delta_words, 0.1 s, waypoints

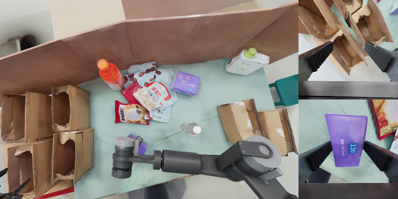R -77 780 -149, 0 100 1, 56 -1 83, 73. L -467 565 -206, -4 96 26, 87 16 -47, 75. Camera 868, 0 99 12, 100 0 0

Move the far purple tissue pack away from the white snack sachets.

R left 1 up 26 near 1 tipaway 0 open 2
